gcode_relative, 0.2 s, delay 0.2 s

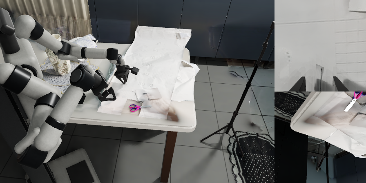R 280 -258 319, 56 -1 -83, 2 100 1, 89. L 517 74 32, 12 -12 -99, -75 -66 -1, 23. Camera 23 -939 985, 37 64 -68, 87 -50 0

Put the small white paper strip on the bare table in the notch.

T1 G91 G1 X0.0 Y0.0 Z0.0 A0.0 B0.0 C0.0 S89.2
T2 G91 G1 X-0.4 Y0.3 Z-2.2 A0.0 B0.0 C0.0 S24.3
